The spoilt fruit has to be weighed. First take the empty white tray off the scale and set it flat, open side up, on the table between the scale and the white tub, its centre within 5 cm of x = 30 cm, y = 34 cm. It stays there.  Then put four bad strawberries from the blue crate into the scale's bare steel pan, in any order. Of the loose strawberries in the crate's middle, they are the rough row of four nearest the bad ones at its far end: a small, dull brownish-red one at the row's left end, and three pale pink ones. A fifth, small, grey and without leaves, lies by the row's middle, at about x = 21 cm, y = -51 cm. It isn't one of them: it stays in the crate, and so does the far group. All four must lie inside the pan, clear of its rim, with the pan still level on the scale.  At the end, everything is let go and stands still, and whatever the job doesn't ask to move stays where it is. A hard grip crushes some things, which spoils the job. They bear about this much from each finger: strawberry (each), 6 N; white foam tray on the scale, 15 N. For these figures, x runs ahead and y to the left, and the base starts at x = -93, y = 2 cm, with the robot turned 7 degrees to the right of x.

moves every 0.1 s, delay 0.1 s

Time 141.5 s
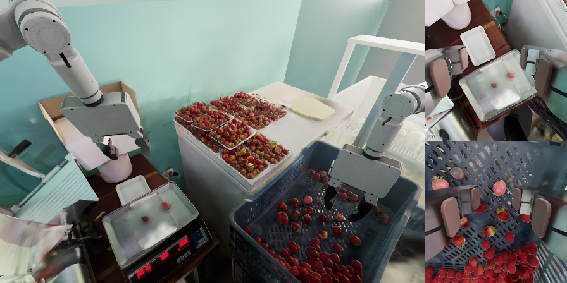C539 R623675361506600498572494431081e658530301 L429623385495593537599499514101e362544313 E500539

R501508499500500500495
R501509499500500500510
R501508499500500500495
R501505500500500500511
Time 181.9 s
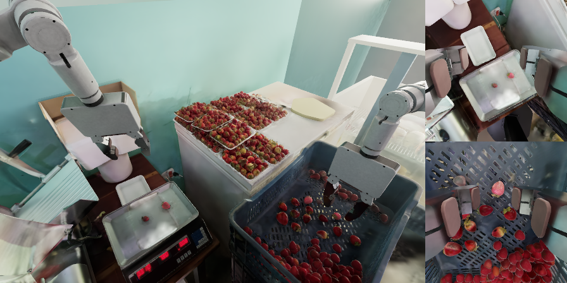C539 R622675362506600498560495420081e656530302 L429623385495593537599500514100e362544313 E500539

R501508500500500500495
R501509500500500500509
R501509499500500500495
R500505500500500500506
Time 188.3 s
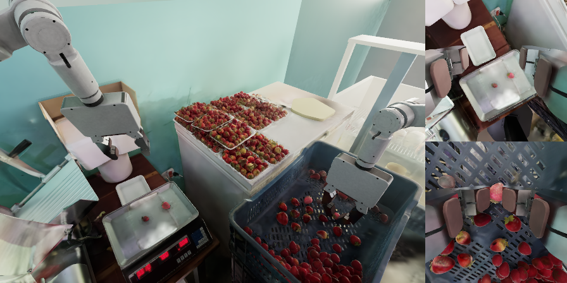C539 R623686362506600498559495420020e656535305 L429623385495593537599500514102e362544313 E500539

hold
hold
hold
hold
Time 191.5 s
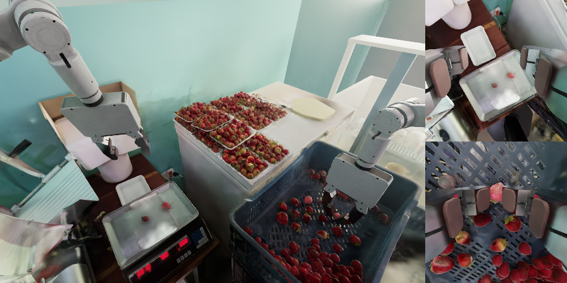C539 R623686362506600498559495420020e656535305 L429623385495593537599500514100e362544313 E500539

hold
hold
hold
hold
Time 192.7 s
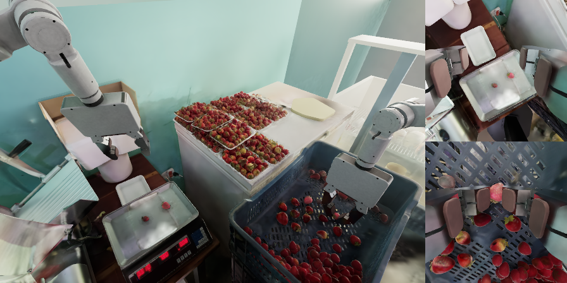C539 R623686362506600498559495420020e656535305 L429623385495593537599500514101e362544313 E500539

hold
hold
hold
hold
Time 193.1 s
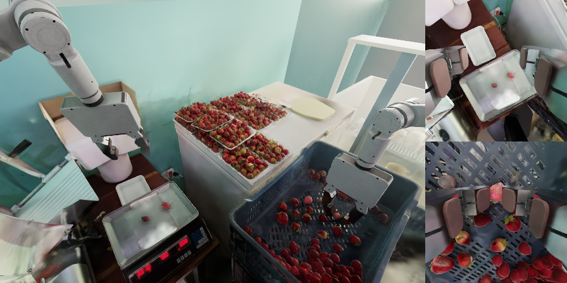C539 R623686362506600498559495420020e656535305 L429623385495593537599500514102e362544313 E500539

hold
hold
hold
hold
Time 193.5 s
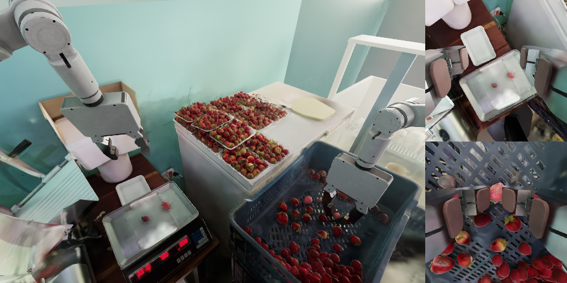C539 R623686362506600498559495420020e656535305 L429623385495593537599500514100e362544313 E500539

hold
hold
hold
hold
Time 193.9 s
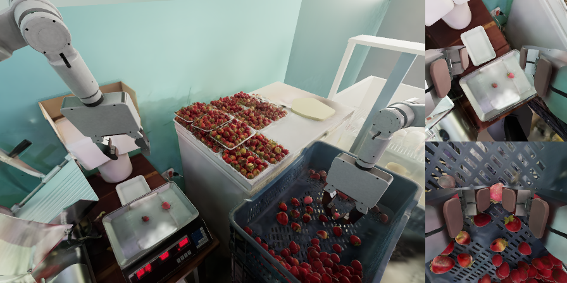C539 R623686362506600498559495420020e656535305 L429623385495593537599500514102e362544313 E500539

hold
hold
hold
hold
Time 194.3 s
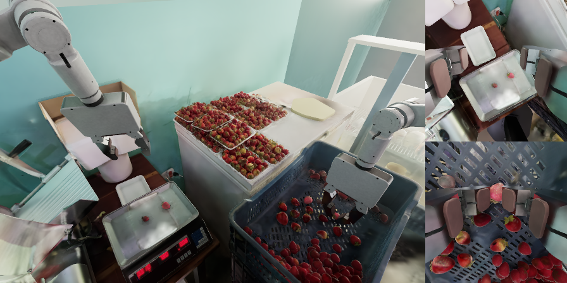C539 R623686362506600498559495420020e656535305 L429623385495593537599500514100e362544313 E500539

hold
hold
hold
hold
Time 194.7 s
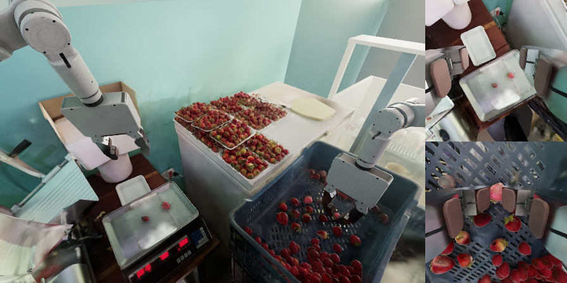C539 R623686362506600498559495420020e656535305 L429623385495593537599500514102e362544313 E500539

hold
hold
hold
hold
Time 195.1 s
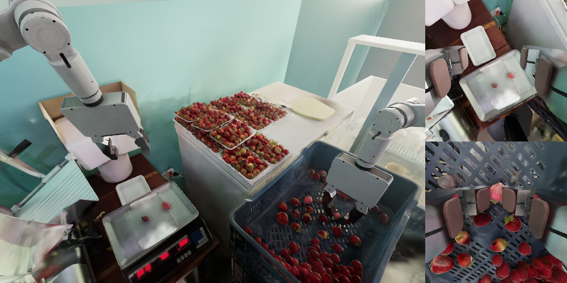C539 R623686362506600498559495420020e656535305 L429623385495593537599500514100e362544313 E500539

hold
hold
hold
hold
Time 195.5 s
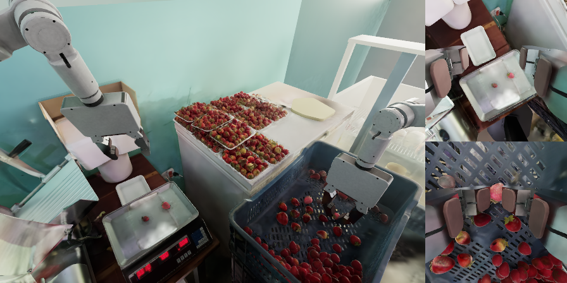C539 R623686362506600498559495420020e656535305 L429623385495593537599500514102e362544313 E500539

hold
hold
hold
hold
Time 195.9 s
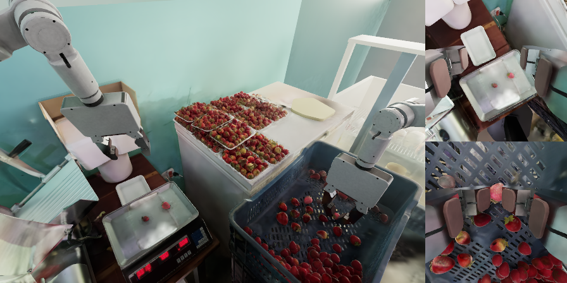C539 R623686362506600498559495420020e656535305 L429623385495593537599500514101e362544313 E500539

hold
hold
hold
hold
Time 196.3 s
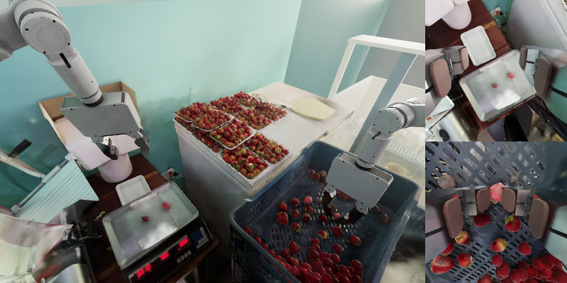C539 R623686362506600498559495420020e656535305 L429623385495593537599500514101e362544313 E500539

hold
hold
hold
hold
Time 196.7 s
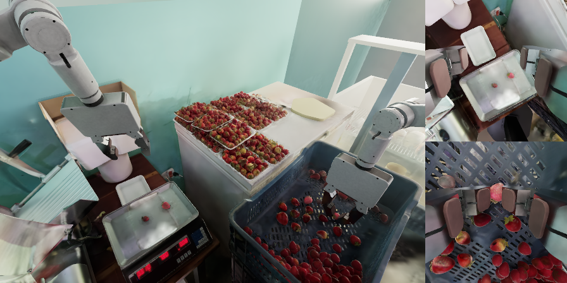C539 R623686362506600498559495420020e656535305 L429623385495593537599500514101e362544313 E500539

hold
hold
hold
hold
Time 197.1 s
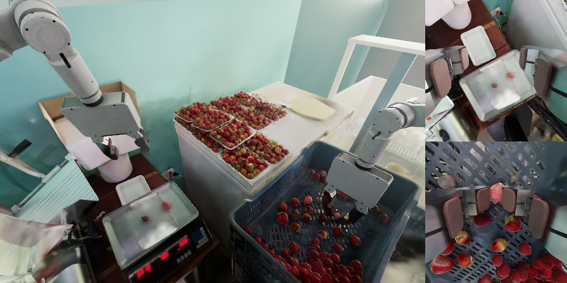C539 R623686362506600498559495420020e656535305 L429623385495593537599500514101e362544313 E500539

hold
hold
hold
hold
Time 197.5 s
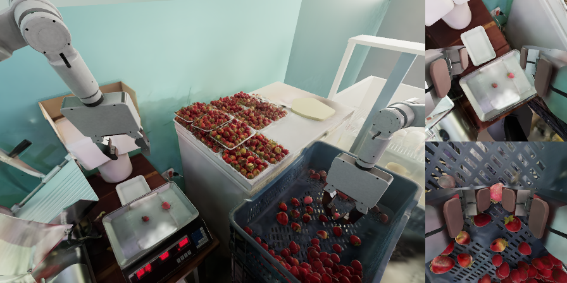C539 R623686362506600498559495420020e656535305 L429623385495593537599500514102e362544313 E500539

hold
hold
hold
hold
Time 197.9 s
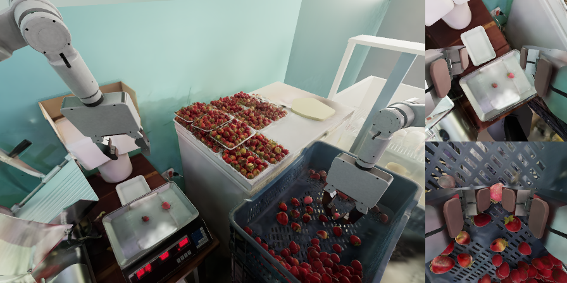C539 R623686362506600498559495420020e656535305 L429623385495593537599500514100e362544313 E500539

hold
hold
hold
hold
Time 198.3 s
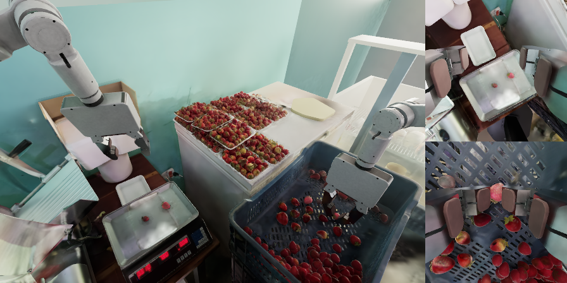C539 R623686362506600498559495420020e656535305 L429623385495593537599500514102e362544313 E500539

hold
hold
hold
hold
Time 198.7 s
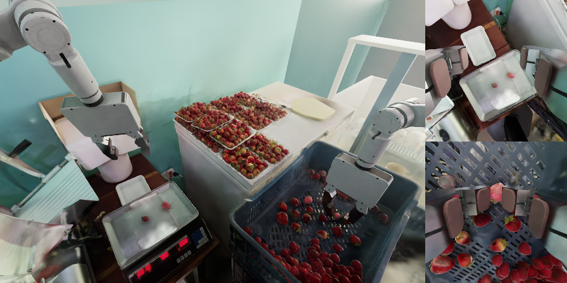C539 R623686362506600498559495420020e656535305 L429623385495593537599500514100e362544313 E500539

hold
hold
hold
hold
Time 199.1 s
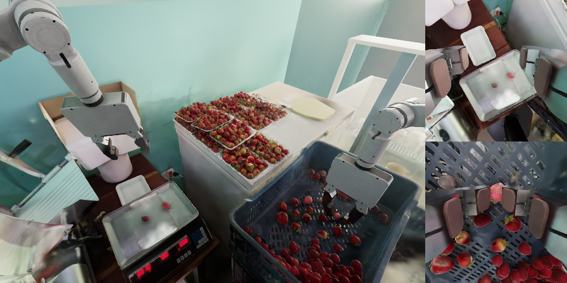C539 R623686362506600498559495420020e656535305 L429623385495593537599500514102e362544313 E500539

hold
hold
hold
hold
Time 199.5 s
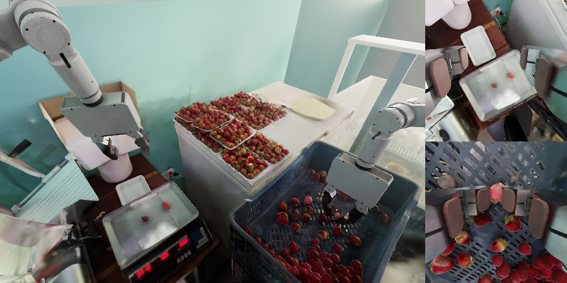C539 R623686362506600498559495420020e656535305 L429623385495593537599500514100e362544313 E500539

hold
hold
R499497500
R499495500
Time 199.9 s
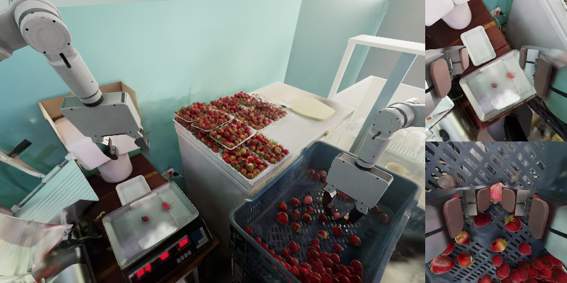C539 R623686362506600498559495420020e656535305 L429623385495593537599500514102e362544313 E500539

R499492500
R499490500
R499487501
R499486501
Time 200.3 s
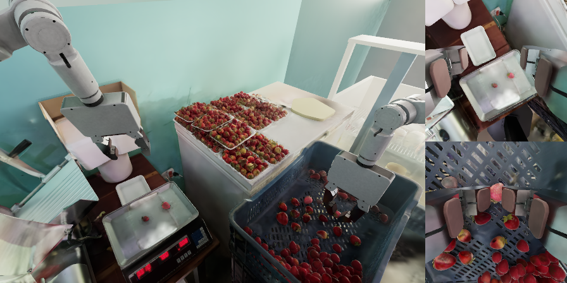C539 R624682362507600498559495420020e656533304 L429623385495593537599500514100e362544313 E500539

R499491501
R499492501
R499489500
R499492500
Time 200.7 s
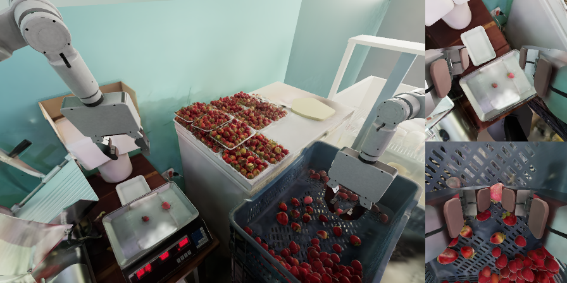C539 R623678362507600498559494420020e656532303 L429623385495593537599500514102e362544313 E500539

R499497501
R500500500
hold
hold
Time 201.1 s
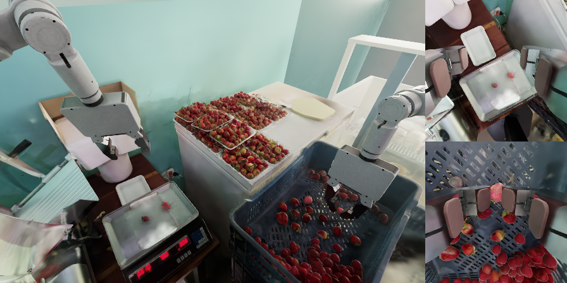C539 R623677362507600498560495420020e656531303 L429623385495593537599500514100e362544313 E500539

hold
hold
hold
hold
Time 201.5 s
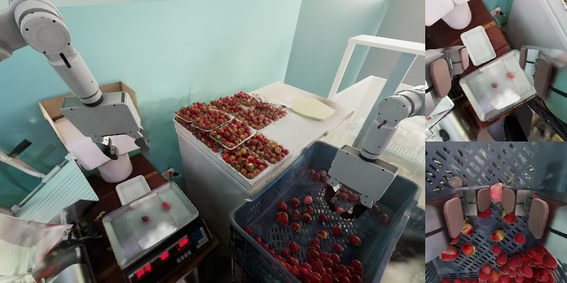C539 R623677362507600498560495420020e656531303 L429623385495593537599500514101e362544313 E500539

hold
hold
hold
hold
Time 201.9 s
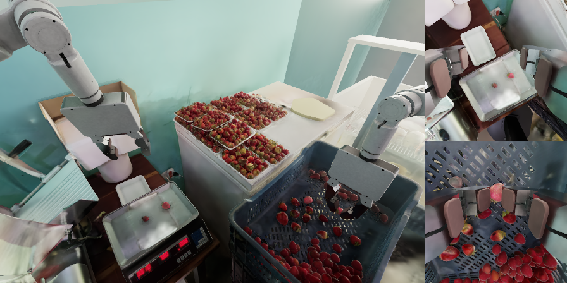C539 R623677362507600498560495420020e656531303 L429623385495593537599500514101e362544313 E500539

hold
hold
hold
hold
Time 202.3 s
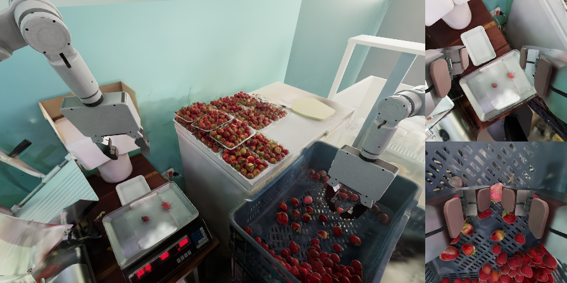C539 R623677362507600498560495420020e656531303 L429623385495593537599500514100e362544313 E500539

hold
hold
hold
hold
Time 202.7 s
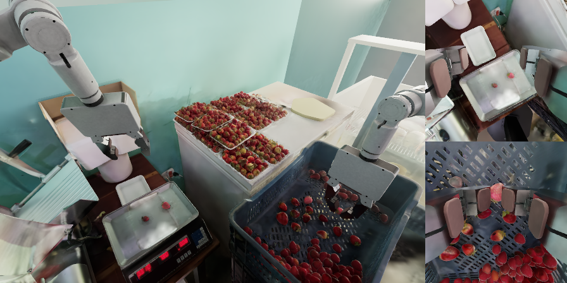C539 R623677362507600498560495420020e656531303 L429623385495593537599500514102e362544313 E500539

hold
hold
hold
hold
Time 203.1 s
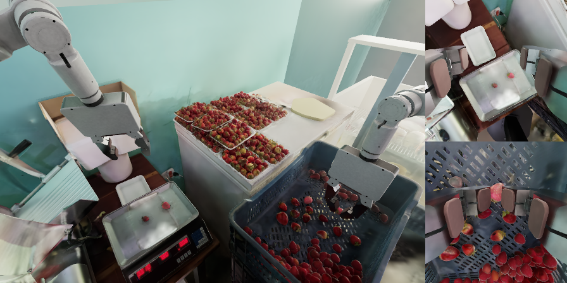C539 R623677362507600498560495420020e656531303 L429623385495593537599500514100e362544313 E500539

hold
hold
hold
hold
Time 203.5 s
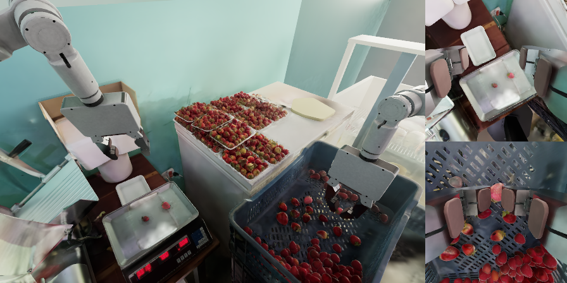C539 R623677362507600498560495420020e656531303 L429623385495593537599500514102e362544313 E500539

hold
hold
hold
hold
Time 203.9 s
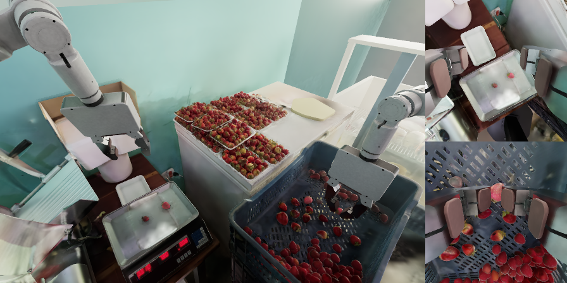C539 R623677362507600498560495420020e656531303 L429623385495593537599500514100e362544313 E500539

hold
hold
hold
hold
